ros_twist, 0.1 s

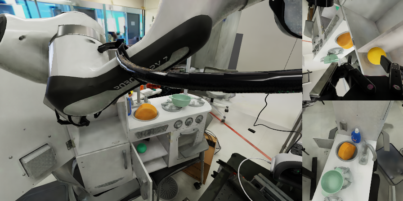R 691 238 210, 45 -64 -63, 89 37 26, 68. Camera 216 425 426, 69 -58 -43, -64 -77 0

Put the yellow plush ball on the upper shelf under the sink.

twist: {linear: {x: 0.073, y: 0.007, z: 0.077}, angular: {x: 0.20, y: -0.08, z: -0.33}}
gripper: {position: 0.068}
